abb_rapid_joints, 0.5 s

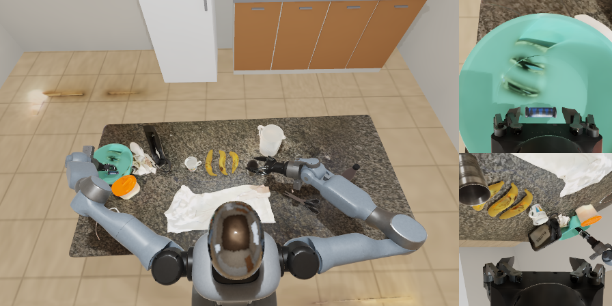R joints -122 -8 83 121 -81 19 21, 442 -102 270, 41 82 -40, -75 55 35, 87. L joints 130 38 -33 -42 -116 28 41, 553 681 53, 34 -1 -94, -3 -100 0, 68. Camera -91 16 1280, 51 -2 -86, -4 -100 -1
T_ROB_R: MoveAbsJ [-122.0,-7.8,83.0,120.8,-81.1,19.2,20.9], vmax, fine, tool0;
T_ROB_R: g_MoveTo 86.9;
T_ROB_L: MoveAbsJ [129.6,38.2,-33.0,-41.6,-115.8,28.3,41.0], vmax, fine, tool0;
T_ROB_L: g_MoveTo 68.0;

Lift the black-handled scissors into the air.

T_ROB_R: MoveAbsJ [-123.7,12.2,81.9,130.2,-61.2,36.5,3.7], vmax, fine, tool0;
T_ROB_R: g_MoveTo 86.8;
T_ROB_L: g_MoveTo 69.7;
